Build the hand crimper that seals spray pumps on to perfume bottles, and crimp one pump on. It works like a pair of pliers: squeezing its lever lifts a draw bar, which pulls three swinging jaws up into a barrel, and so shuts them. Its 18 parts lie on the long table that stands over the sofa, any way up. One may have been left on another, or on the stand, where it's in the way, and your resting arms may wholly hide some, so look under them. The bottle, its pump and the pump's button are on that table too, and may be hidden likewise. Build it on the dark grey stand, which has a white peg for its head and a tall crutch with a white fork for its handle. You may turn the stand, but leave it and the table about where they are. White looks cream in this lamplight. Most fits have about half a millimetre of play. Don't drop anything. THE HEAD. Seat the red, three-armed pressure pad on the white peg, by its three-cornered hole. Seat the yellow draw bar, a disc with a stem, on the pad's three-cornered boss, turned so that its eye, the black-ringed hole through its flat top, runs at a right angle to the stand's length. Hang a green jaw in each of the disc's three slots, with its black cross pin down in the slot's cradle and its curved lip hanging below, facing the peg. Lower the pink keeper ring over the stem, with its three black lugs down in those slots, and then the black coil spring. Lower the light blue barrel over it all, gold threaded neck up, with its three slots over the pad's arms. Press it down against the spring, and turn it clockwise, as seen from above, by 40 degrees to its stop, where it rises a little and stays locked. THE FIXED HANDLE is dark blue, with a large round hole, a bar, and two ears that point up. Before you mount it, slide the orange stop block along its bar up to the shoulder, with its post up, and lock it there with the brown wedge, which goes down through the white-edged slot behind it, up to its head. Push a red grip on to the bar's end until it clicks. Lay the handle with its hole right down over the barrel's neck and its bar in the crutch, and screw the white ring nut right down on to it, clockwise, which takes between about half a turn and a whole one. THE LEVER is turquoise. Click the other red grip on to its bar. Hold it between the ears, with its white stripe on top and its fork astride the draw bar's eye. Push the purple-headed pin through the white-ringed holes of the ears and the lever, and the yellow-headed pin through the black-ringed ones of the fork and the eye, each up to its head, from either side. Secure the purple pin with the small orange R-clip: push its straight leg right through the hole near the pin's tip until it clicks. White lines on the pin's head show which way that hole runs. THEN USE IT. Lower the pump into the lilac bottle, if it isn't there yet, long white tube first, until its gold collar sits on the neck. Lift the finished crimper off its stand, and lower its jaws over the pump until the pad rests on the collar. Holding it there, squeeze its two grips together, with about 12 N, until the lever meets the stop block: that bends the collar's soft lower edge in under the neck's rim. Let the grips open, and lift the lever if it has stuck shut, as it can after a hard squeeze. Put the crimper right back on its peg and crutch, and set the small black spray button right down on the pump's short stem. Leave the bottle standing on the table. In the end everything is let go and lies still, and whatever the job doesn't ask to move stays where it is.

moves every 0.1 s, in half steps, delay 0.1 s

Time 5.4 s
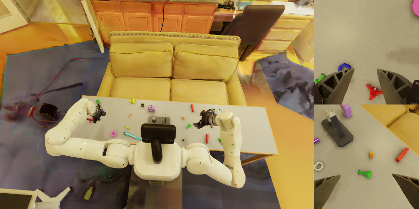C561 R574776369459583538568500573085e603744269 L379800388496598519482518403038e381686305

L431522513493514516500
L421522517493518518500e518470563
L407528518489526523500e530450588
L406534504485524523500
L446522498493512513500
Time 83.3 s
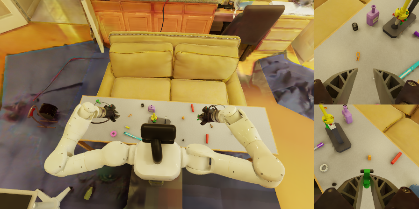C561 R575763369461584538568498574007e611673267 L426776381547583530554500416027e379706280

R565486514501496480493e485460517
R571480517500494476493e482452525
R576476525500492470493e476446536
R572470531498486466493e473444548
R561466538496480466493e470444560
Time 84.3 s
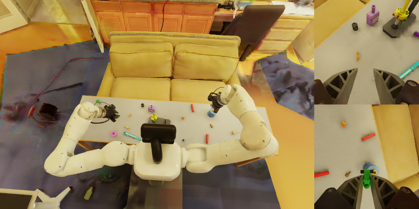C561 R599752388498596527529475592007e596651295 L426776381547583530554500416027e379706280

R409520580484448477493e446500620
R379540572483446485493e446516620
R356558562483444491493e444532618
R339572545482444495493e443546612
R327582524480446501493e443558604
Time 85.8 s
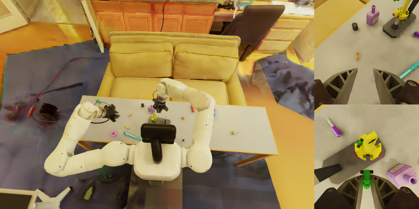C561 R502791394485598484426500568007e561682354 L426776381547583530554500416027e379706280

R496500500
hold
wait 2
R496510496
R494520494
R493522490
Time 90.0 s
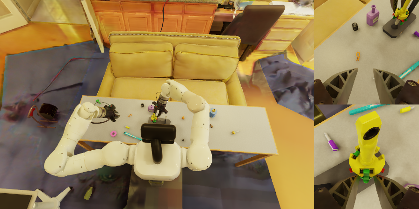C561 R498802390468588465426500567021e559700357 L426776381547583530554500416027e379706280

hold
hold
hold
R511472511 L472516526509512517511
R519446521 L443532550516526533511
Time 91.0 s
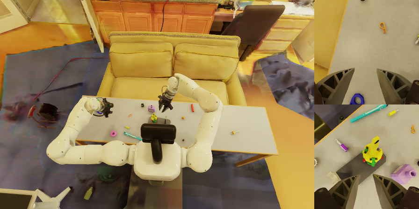C561 R510779391466590473440501580021e575684349 L406788400519592534511533406038e379703297

R592444462508554493500e606434401 L410552570503542550500
R603478457506558494500 L412552570499542550500
R597494457506560500500 L410552568495542550500
R599502455504562504500 L410550570491542549500
R597500457504560506500 L406552566487542551500
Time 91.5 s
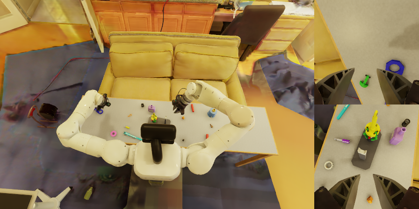C561 R535769383461592499491497600021e602676321 L384800420489594534457526414038e384702319

R596502460505560510500 L414548562485538547500e550530585
R596502462505560514500 L419544553485532541500e555538575
R594512462505560518500 L454524529493516520500
R588518464505558522500 L478506503
R576524471506554524500e452686375 L492502497
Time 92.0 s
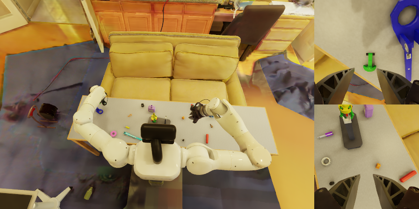C561 R562772373460588525546496589021e619705284 L368809433469590531430500429038e394708337

R575524475505550522500 L498502498
R547516483501528510500
R514506493500508502500
hold
hold
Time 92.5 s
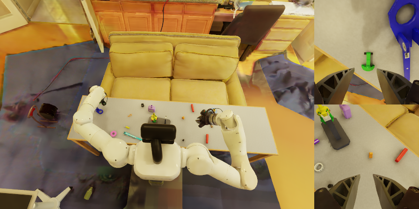C561 R574775369459583538568500573021e611730265 L367809433469590531430500429038e395708338

hold
hold
L494516504500500500489
L489528509500500500489
L486530507498500500494
L488522505
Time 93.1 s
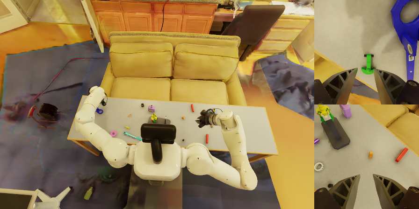C561 R574775369459583538568500573021e611730265 L366813434469590531430500429028e396710339

L490516505
L494514504
L494514504
L494514504
L494514502
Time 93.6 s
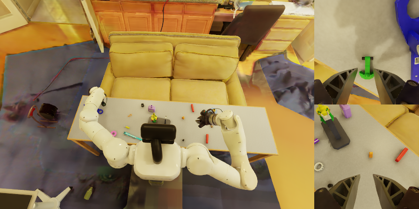C561 R574775369459583538568500573021e611730265 L364817435469590531430500429028e399713342

L496512502
L498508502
hold
L502500500500502500473
L502500500500502500473
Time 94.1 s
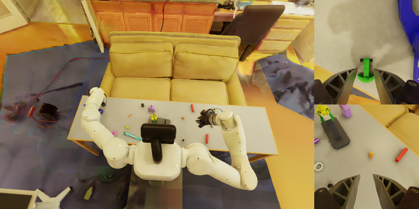C561 R574775369459583538568500573021e611730265 L363819435469590531430500429020e401715343

L502500502500500500488
L502498502500500500494
L502498502500500500494
L500500500500500500494
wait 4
L510472497500500498494
L520446493500498496494
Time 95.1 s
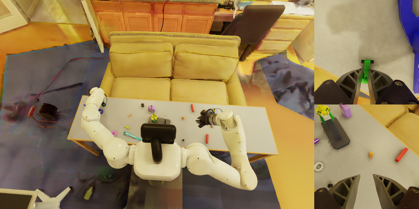C561 R574775369459583538568500573021e611730265 L364819435469590530430499429007e400714342

L569450479499494484494
L616470464496490472494
L637478457496490468494
L637476457494490470494
L637476453492490470494
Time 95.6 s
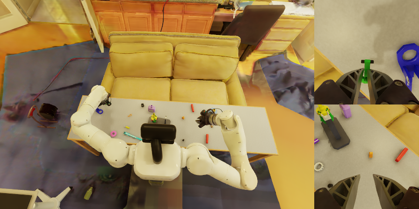C561 R574775369459583538568500573021e611730265 L385810426484596524438509422007e392706335

L637474453492488470494
L633474451490488473494
L633472451488488473494
L631472451488488473494
L629474449486486475494
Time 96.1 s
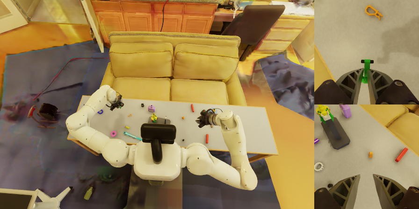C561 R574775369459583538568500573021e611730265 L420803412507599514452516414007e389705331

L629476447484486475494
L631474449484488475494e507514508
L629476449482488477494e511518513
L633476447480488477494
L629476447478488477494
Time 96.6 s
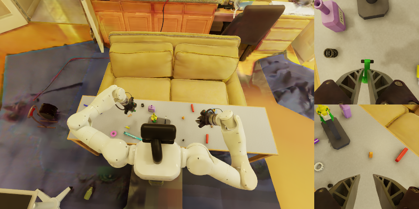C561 R574775369459583538568500573021e611730265 L454797399528596501468511406007e391706333

L627478445478488477494
L605490455483490483494
L588500462487494487494
L557524478493498492494
L533544488
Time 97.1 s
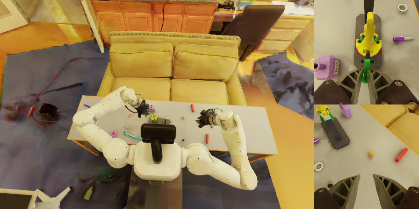C561 R574775369459583538568500573021e611730265 L483794388544589490478500403007e395710338

L514532493
L504512496
hold
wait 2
L502506500498502496494
L506510500497506492494
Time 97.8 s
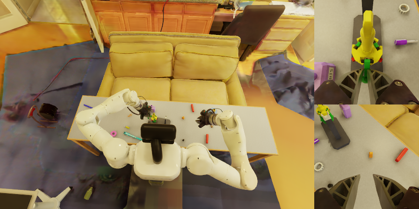C561 R574775369459583538568500573021e611730265 L485799387545589489477500403008e397712340

L502510500498504494494
L502508498495500490494
L504510498495500484494
L500514500495498482494
L500512500495498480494
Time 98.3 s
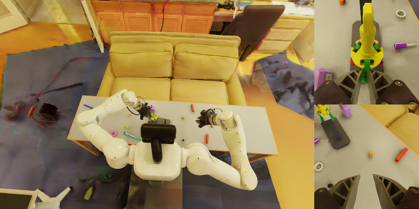C561 R574775369459583538568500573021e611730265 L486800386554583486474500403008e397714339

L500512500495498480494
L500514500495498482494
L500500500500500500494
L500500500500500500494
L504498500
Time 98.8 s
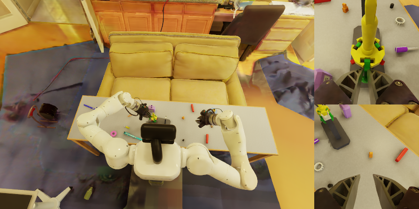C561 R574775369459583538568500573021e611730265 L486802387563576484475500403008e396717338

hold
hold
hold
L500500498500500500515
L500500498500500500515
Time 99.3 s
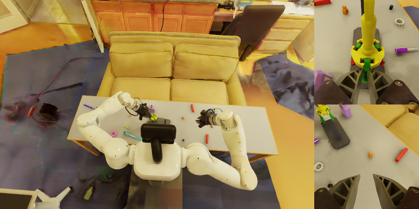C561 R574775369459583538568500573021e611730265 L486802387564575484475500403010e396717338

L500500500500500500511
hold
hold
hold
hold
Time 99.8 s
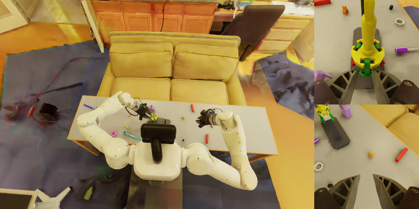C561 R574775369459583538568500573021e611730265 L486802387564575484475500403021e396717338

hold
hold
hold
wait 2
L480478503
L458454509
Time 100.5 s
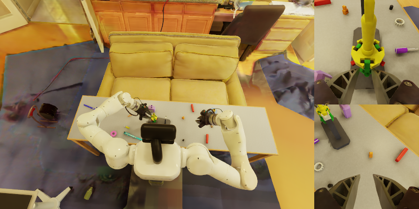C561 R574775369459583538568500573021e611730265 L486801386564575483475500403021e395717336

L434464498504486500540
L416486480506472500540
L398512451504464500540
L398522439504460496525
L393530433504458494512
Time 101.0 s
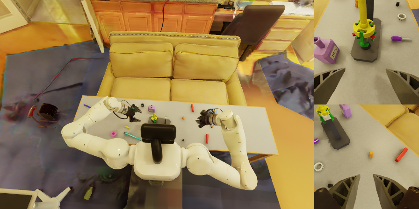C561 R574775369459583538568500573021e611730265 L464797383566575502498505400072e383709317

L393530433503458492500
L391528433503458490500
L389530435503458488500
L387532435503458484500
L381534436501458482500
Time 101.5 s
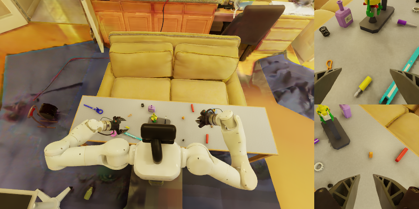C561 R574775369459583538568500573021e611730265 L435803368567567533537508407079e378697290

L375536434501458480500
L375536436503460480500e497506520
L388536441501468482500e496520534
L404534446501474484500
L446522466500486494500
